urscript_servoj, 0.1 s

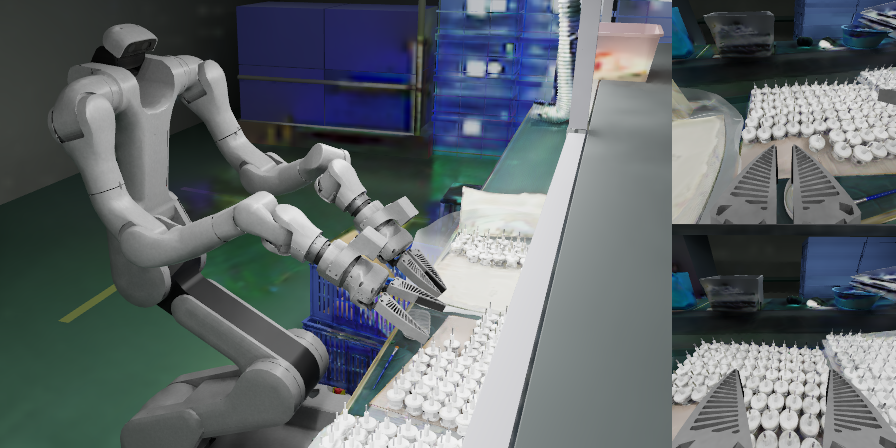R joints -67 1 -1 -102 1 -55 -1, 514 -215 142, 90 1 -44, 1 -100 -1, 119. L joints 57 4 25 -95 -42 62 37, 466 20 98, 77 -14 -63, -18 -98 1, 21. Base. Camera 818 -1480 808, -34 87 -34, 93 37 0
servoj([-1.1756, 0.0132, -0.0135, -1.7777, 0.0093, -0.9589, -0.0131]) # right
rq_move(2) # right
servoj([0.9961, 0.0757, 0.4321, -1.6501, -0.7274, 1.0827, 0.6413]) # left
rq_move(211) # left
set_base([0.000, 0.000, 0.0000])

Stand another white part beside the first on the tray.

servoj([1.0685, 0.1371, 0.3463, -1.7667, -0.7586, 1.1305, 0.6648]) # left
rq_move(209) # left
